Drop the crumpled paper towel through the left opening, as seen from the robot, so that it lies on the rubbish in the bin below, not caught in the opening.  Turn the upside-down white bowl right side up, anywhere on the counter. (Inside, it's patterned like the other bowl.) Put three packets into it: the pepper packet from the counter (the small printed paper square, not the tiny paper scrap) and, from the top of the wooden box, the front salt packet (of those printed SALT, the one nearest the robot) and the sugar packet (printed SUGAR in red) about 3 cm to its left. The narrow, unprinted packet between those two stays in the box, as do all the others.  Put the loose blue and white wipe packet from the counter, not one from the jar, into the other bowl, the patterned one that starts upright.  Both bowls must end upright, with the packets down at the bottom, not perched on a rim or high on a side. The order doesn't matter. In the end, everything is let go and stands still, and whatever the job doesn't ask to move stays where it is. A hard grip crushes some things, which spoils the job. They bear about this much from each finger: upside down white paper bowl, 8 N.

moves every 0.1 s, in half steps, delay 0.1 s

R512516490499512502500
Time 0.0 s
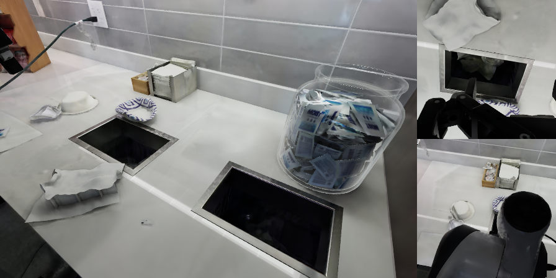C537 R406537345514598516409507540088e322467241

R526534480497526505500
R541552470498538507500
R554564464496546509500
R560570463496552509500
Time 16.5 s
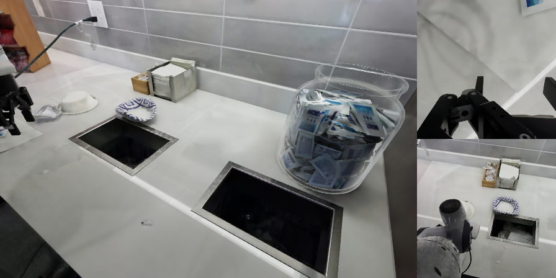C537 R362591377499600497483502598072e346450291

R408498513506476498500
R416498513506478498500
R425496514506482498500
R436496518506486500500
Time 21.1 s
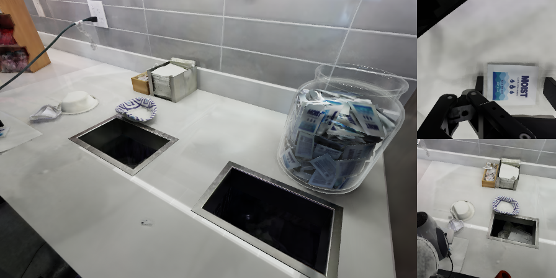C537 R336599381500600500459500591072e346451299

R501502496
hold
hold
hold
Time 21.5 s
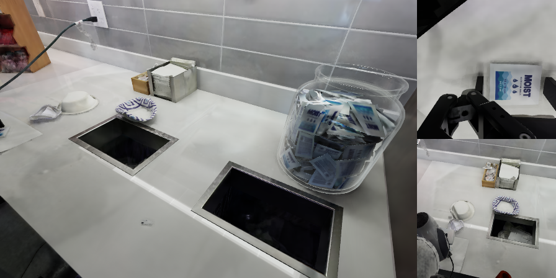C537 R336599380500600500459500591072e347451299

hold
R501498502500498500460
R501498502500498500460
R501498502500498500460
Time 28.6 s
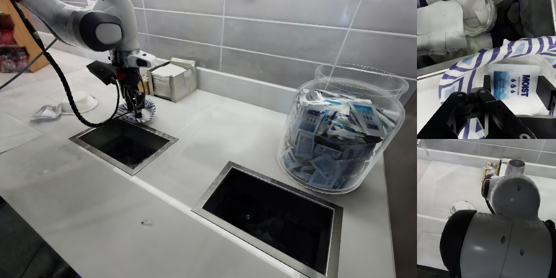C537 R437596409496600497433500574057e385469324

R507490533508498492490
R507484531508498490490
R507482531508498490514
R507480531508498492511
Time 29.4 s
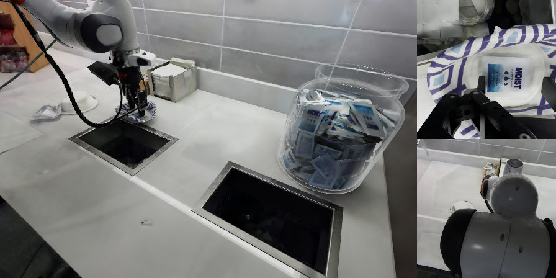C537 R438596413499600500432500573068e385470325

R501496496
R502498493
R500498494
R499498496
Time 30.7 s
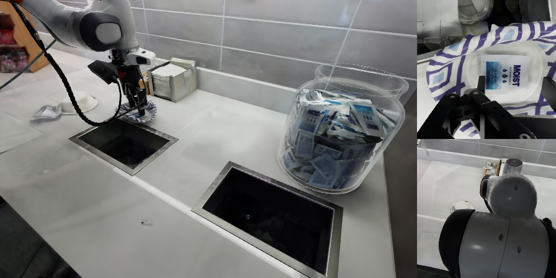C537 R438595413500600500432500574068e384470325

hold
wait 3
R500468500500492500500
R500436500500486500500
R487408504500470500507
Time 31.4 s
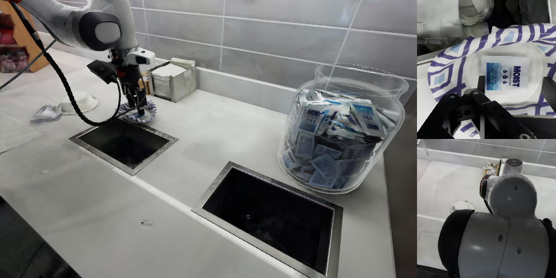C537 R438594413500600500432500573068e383469324

R475392509501458502507
R453416517501450502506
R436446522501444502500
R424480525501442504500
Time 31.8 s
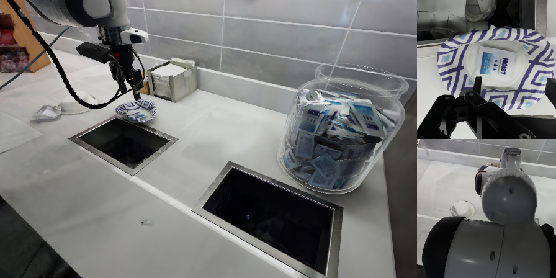C537 R434580414501600500420501560075e379464320

R420502524499440502500
R419508522499440502500
R420506524501440502500
R421502524501440502500
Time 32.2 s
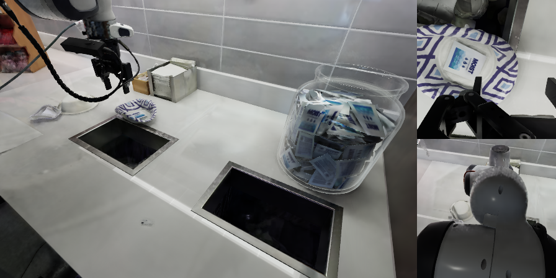C537 R422578418500600499406501535076e376462319

R424500525502440501500
R424500525502440499500
R423502528502440499500
R423504530502440499500
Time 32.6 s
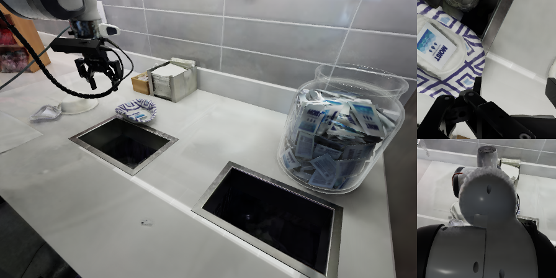C537 R409579421500600499400500508076e373462320

R421506530504440501500
R424506531504440501500
R426508531504440501500
R425508535504440501500
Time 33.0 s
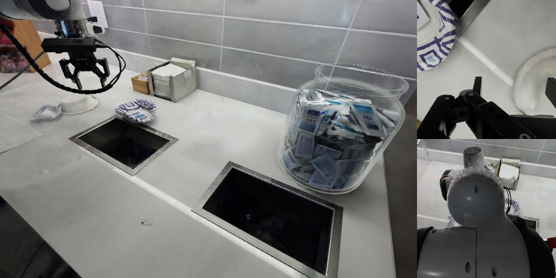C537 R396580424500600498402500479076e371462321

R425508537505440503500
R424510540505440503500
R424512542505440503500
R422514542505440503500
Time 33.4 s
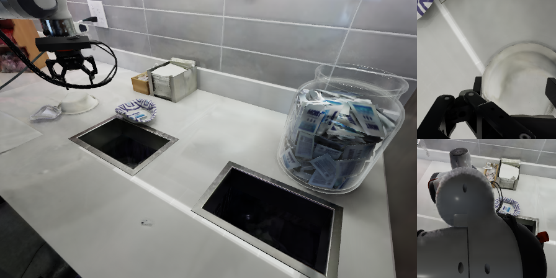C537 R384580427501600498412500453076e368461322

R421518545505440503500
R420518547505440505500
R423518550505442505500
R444516546505458505500
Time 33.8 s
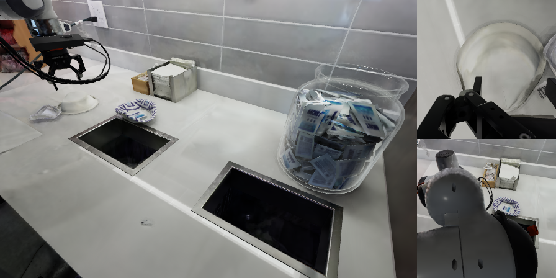C537 R372580429502600498429500430076e367462323

R451514547505462505500
R457512547504464507500
R458512549504464507500
R463510546504470507500
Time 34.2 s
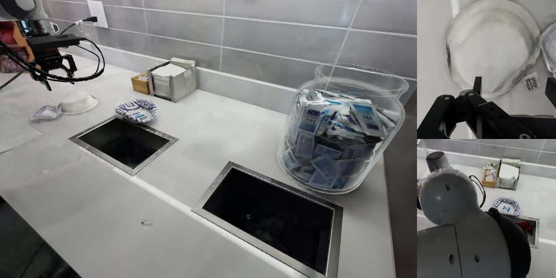C537 R364581431503600498443500418076e366463325

R466510543504474507500
R471510539504478505500
R473508538504480505500
R475508538504482505500
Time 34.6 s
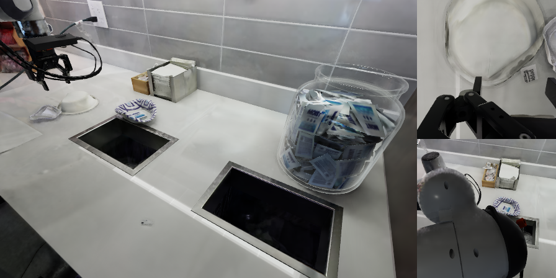C537 R360582433503600498452500412076e365464327

R475508538504482507500
R475508536502482508500
R479508535502484506500
R484508533502488506500
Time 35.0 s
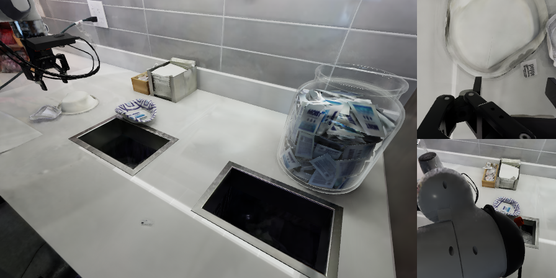C537 R357582434503600499458500409076e365464327

R488506530502492506500
R491506529502494506500
R493504527502494506500
R493504527502494506500
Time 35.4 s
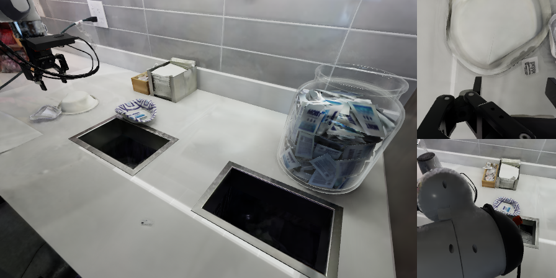C537 R356583435503600499460500408076e365465328

R494506522502496506500
R496506516
R498504509
hold
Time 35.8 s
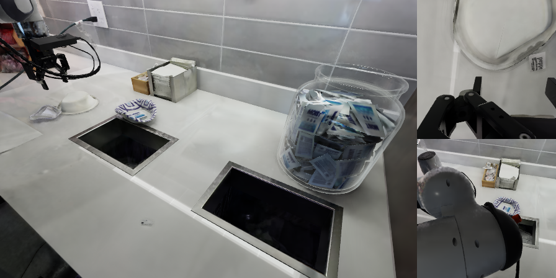C537 R356583438501600500462500407076e366466330

hold
R503496495
R503496495
R501496496
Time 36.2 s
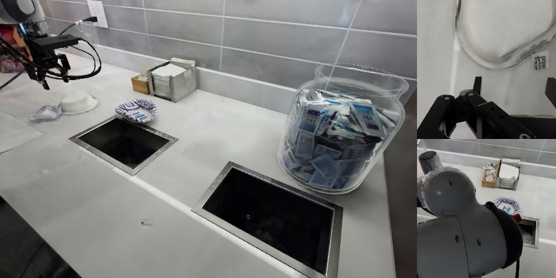C537 R356584438500600500462500407076e367467331

R500498494
R500498494
R500498494
R501498496
R501498496
R505504505500512500500
R513512515499526498500
R517530524499538498500
R520546534499544498500
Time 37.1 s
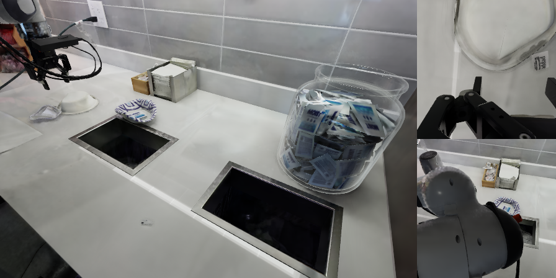C537 R357584438500600500457500410076e367467331

R512568534500534500500
R505586532502522499500
R512576522502512499500
R524562510504506499500
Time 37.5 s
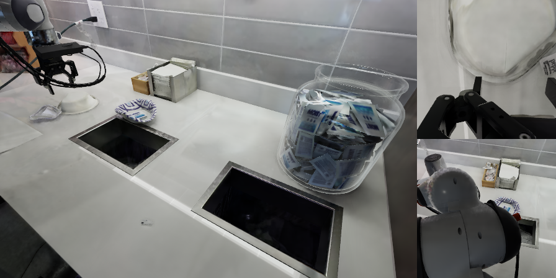C537 R359591439499600498445498417076e369470334

R541538499505508496500
R556520491505508496500
R564512478505510496500
R570506466505510496500
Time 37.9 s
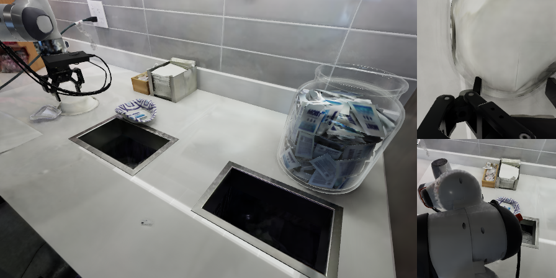C537 R364596438499600498442497419076e371472336

R569502456505510496500
R567500448505508496500
R561496444506508498500
R556496439506508498500
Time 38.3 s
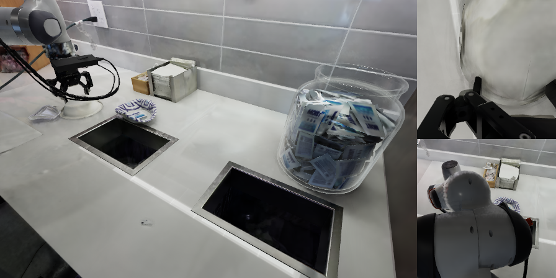C537 R375597432500600498438498422076e373470332

R551496436504510501500
R548496435504510501500
R548494433506510500500
R545494436506508500500
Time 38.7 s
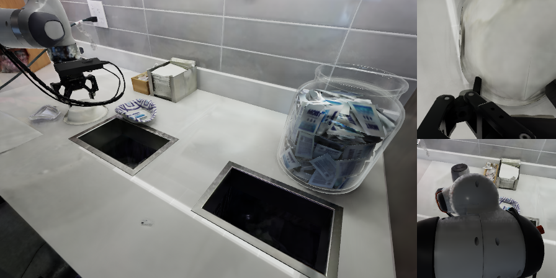C537 R383597424500600497435498424076e374466327

R532494450506506500500
R527494455504506499500
R521496463506504498500
R528498459504504499500
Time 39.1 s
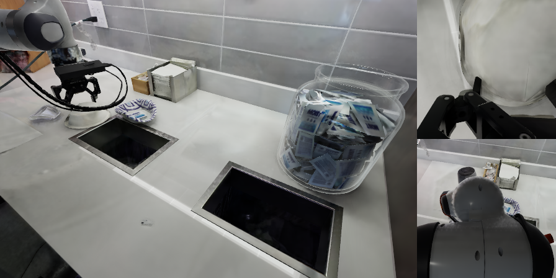C537 R387597418500600499433499426076e373463323

R531500456
R535502453500506500500
R529500463502506499500
R518498474504504501500
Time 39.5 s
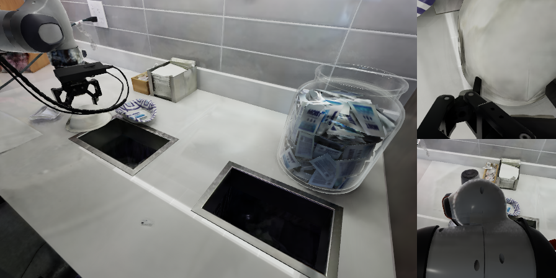C537 R391597413500600498432499427076e373462320

R511496480504504501500
R510496483506504500500
R509496487506504500500
R506496492506502500500
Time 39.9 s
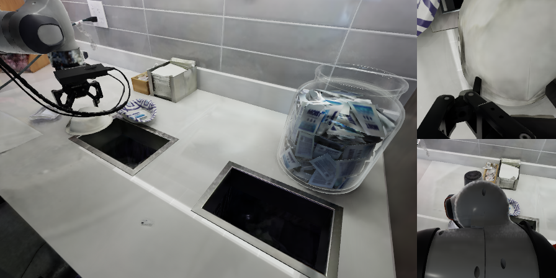C537 R393597409500600497431498427076e373461319

R503496497
R502496501506502500500
R502496501506502500500
R502496501506502500500
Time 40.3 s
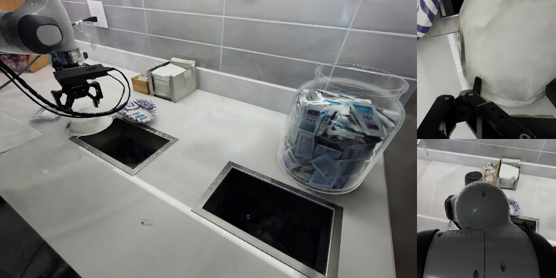C537 R393597409500600498431499427076e372461318

R502496501
hold
hold
hold
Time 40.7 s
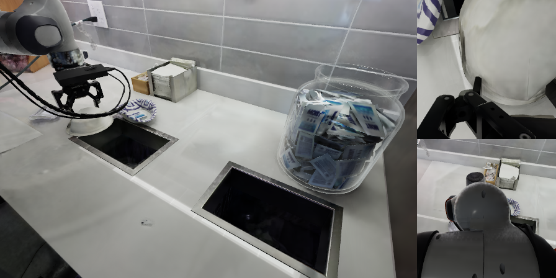C537 R394597409500600500431500428076e372460318

R496500501
R496502501
hold
hold
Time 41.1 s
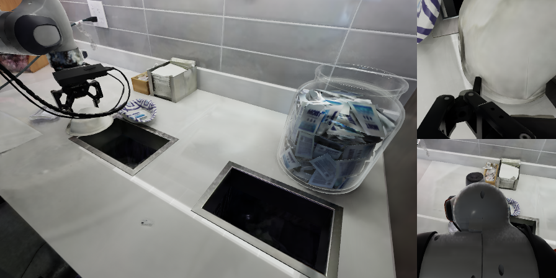C537 R393597409500600500431500428076e372460317

hold
hold
R492484510499508504500
R483466519500514508500
R484440517500524515500
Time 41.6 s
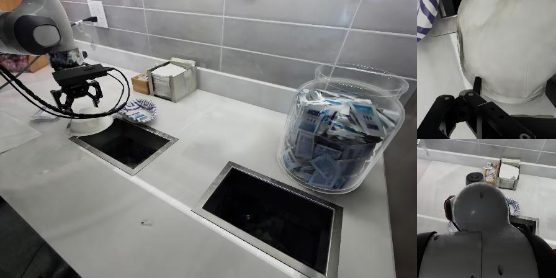C537 R393596409499600501429500429076e371460317

R487420512499534519500
R496418499498540523500
R502422491499542525500
R511444480497544528512
